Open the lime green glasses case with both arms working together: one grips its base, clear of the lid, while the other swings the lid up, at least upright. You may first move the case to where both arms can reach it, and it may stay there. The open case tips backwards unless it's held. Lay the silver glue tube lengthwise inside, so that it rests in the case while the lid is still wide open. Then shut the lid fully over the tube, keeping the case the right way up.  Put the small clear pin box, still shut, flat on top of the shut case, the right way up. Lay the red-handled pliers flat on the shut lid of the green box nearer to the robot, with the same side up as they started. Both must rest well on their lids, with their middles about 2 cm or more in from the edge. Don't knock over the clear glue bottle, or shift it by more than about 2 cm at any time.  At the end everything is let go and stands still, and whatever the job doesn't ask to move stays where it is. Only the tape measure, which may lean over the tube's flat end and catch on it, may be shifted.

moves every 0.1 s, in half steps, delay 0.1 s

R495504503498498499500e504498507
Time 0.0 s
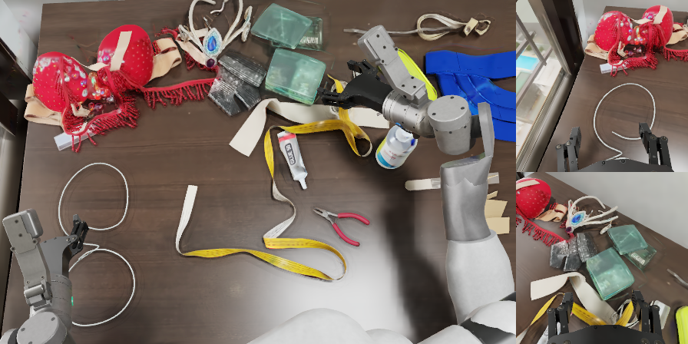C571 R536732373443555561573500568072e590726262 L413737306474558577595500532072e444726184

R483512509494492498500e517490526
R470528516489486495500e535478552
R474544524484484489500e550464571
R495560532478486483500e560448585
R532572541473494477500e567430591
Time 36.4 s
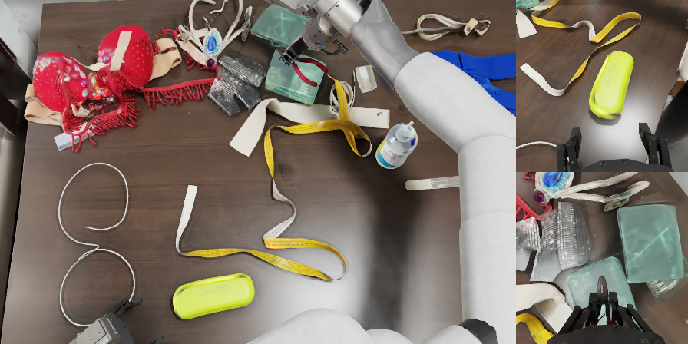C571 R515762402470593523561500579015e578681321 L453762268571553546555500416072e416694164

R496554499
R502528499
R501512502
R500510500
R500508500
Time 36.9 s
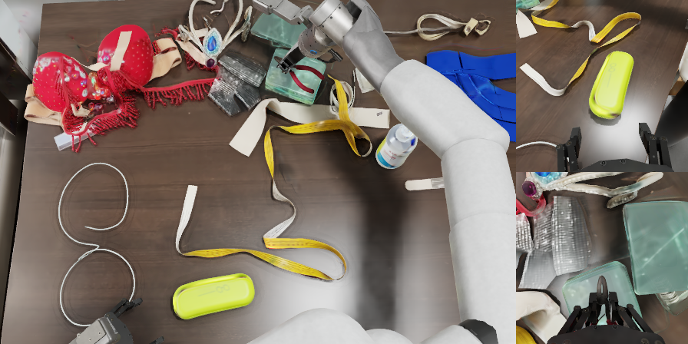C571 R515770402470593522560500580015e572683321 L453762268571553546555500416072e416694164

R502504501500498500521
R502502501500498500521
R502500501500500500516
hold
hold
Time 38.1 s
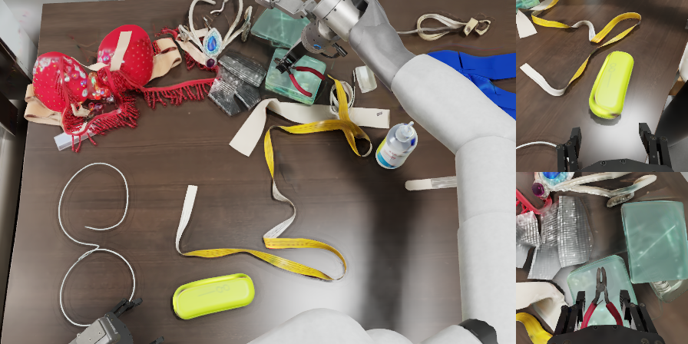C571 R516762400471593522560500580047e578681321 L453762268571553546555500416072e416694164

R500480500
hold
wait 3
R501500502e502500499
R505502506503504503500e509500498
R512504510505508504500e518502495
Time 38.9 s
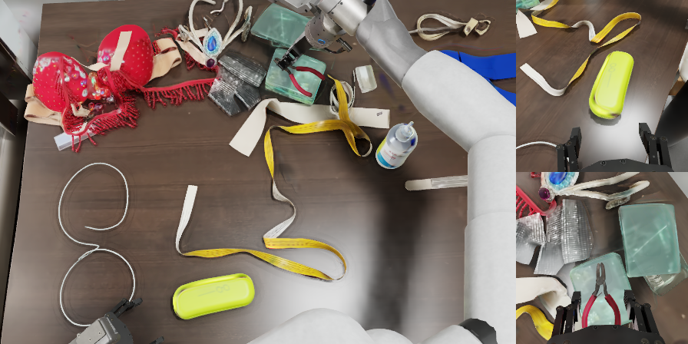C571 R517758400470592523561500580053e582679321 L453762268571553546555500416072e416694164

R522506511505512504500e525504493
R526508512506516508500e530504490
R535508515506520508500e537504488
R548510512507524506500e542504485
R553510510505528506500e544502484
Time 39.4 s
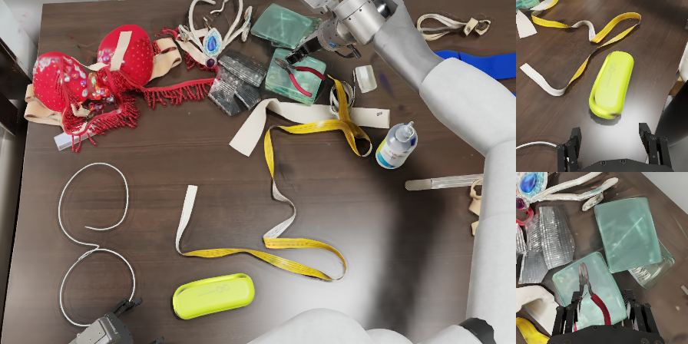C571 R523759404468589532572500570053e589680319 L453762268571553546555500416072e416694164

R563514506503532505500e545500482
R570516502501534504500e546500480
R579518494500536500500e546498478
R581518487496536499500e544496480
R578518477495534496500e539494480
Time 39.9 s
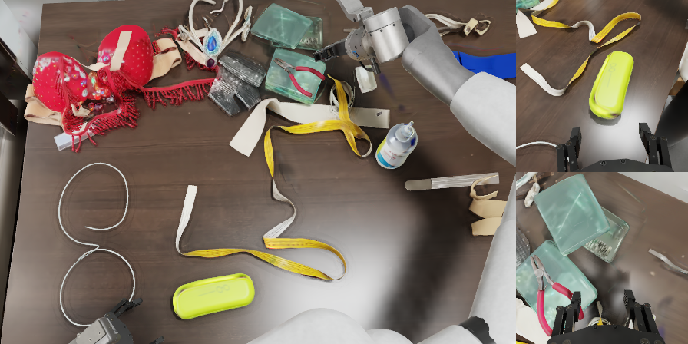C571 R540762405477588542590502544053e600680314 L453762268571553546555500416072e416694164

R578518475493532496500e535494481
R569518472493526496500e530494484
R560514474493522494500e525494487
R542512477493516496500e517496491
R524508484496510499500e510498495
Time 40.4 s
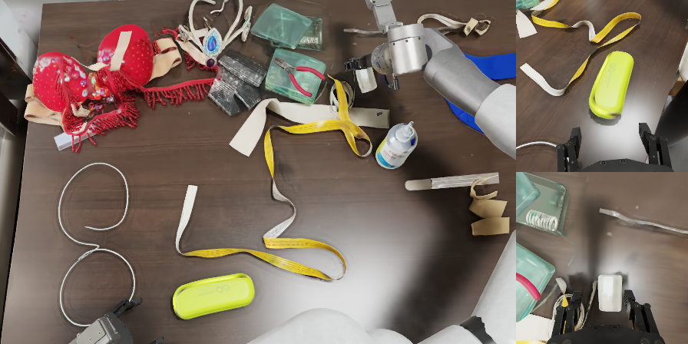C571 R558766398491591541598501520053e608678310 L453762268571553546555500416072e416694164

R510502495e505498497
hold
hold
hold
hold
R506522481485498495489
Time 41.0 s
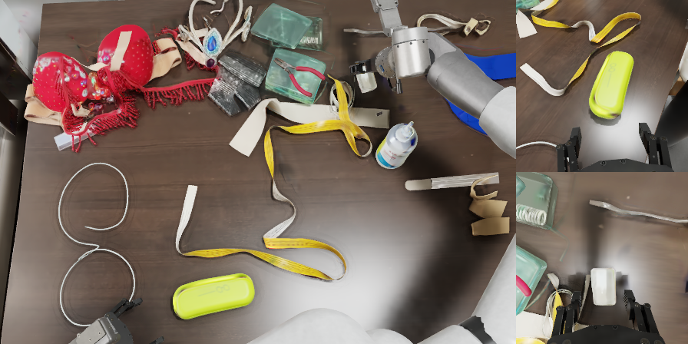C571 R560767397493591540599501517053e608678310 L453762268571553546555500416072e416694164

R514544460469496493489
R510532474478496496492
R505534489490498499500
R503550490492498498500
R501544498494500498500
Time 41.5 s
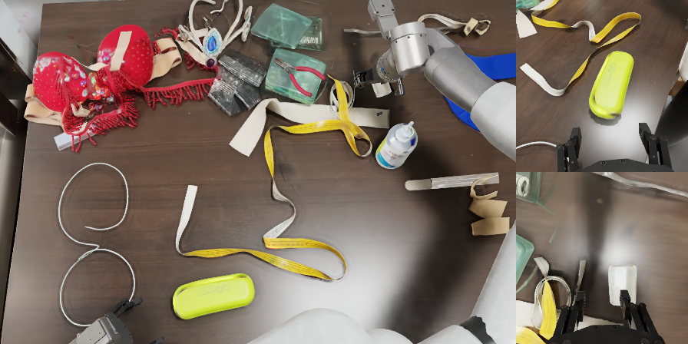C571 R562775392495596526598500519043e605680311 L453762268571553546555500416072e416694164

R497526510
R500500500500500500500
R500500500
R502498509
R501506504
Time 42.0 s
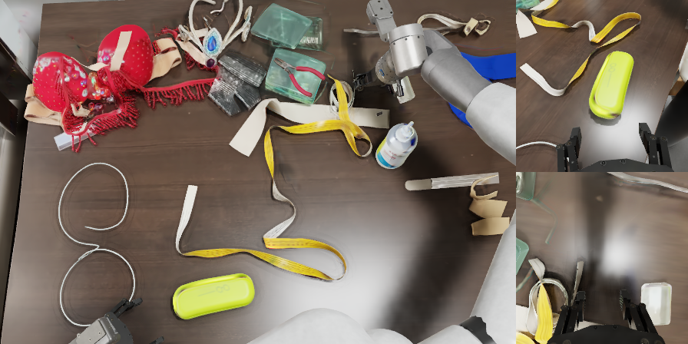C571 R562777392495597525598500520043e604680312 L453762268571553546555500416072e416694164

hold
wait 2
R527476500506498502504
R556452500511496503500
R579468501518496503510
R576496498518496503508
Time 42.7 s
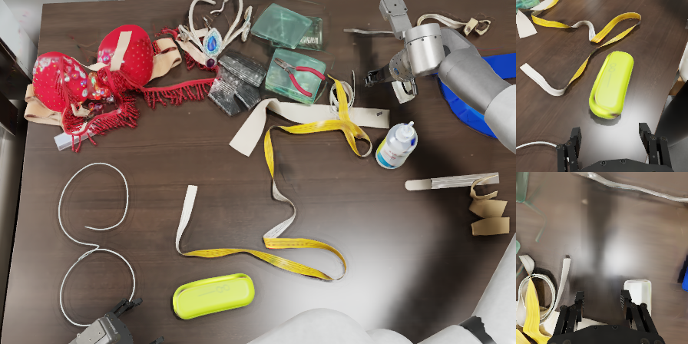C571 R569772393493595531598501521047e609677309 L453762268571553546555500416072e416694164

R570512488514496502505
R547532491508498500500
R521552492
R502546492
R501526496
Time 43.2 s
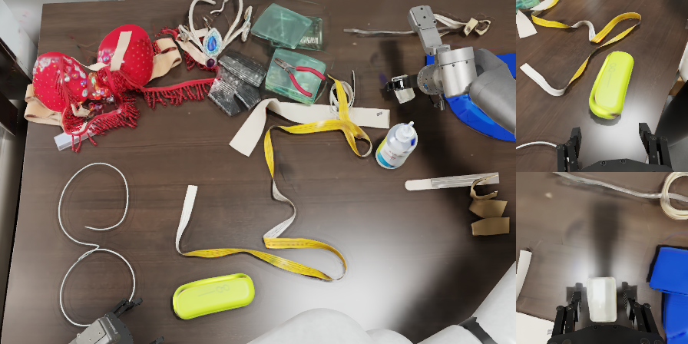C571 R580777393490591540597500523053e617675304 L453762268571553546555500416072e416694164

R500512500
R501508498
R499506498500500500472
R501504498500500500472
R501504498500500500482
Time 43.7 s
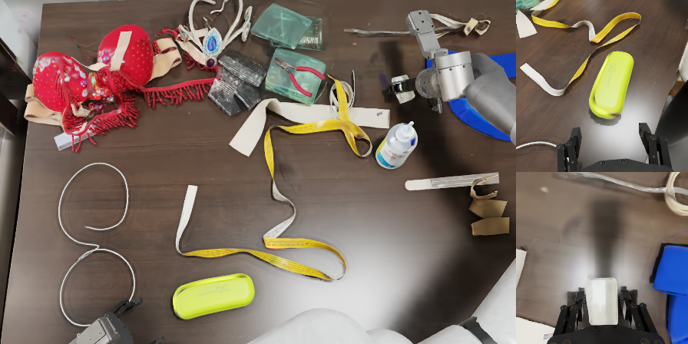C571 R580779393490591540597500523040e616676304 L453762268571553546555500416072e416694164

R499504498500500500491
R499504498500500500491
R499502498498500499491
R501462498
R501422498
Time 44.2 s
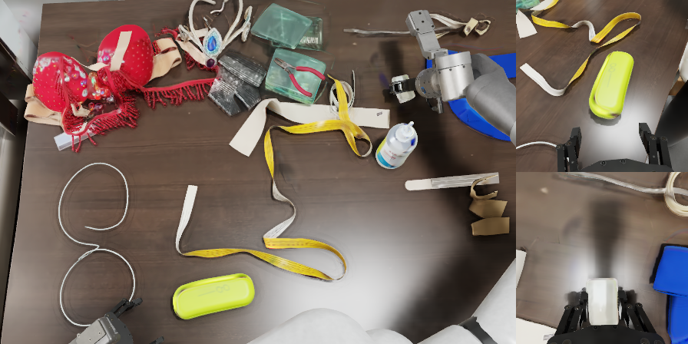C571 R580779392491592539597500523035e616676304 L453762268571553546555500416072e416694164

R500392508
R497390510
R498432508
R498470508
R499494502
